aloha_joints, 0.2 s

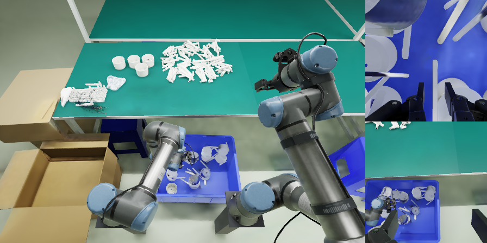R joints -73 -54 -112 -77 83 15, 372 -364 1126, 48 1 -88, -1 -100 -2, 88. L joints -109 -190 -78 -1 90 62, 458 8 140, 1 0 -100, -99 -14 -1, 28. Camera -199 -3 1726, 57 -1 -82, -1 -100 1
[-1.900, -3.323, -1.367, -0.014, 1.570, 1.085, 0.32, -1.272, -0.938, -1.949, -1.338, 1.445, 0.269, 1.00]

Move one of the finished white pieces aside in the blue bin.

[-1.902, -3.365, -1.318, -0.022, 1.570, 1.084, 0.28, -1.272, -0.938, -1.949, -1.338, 1.445, 0.269, 1.00]
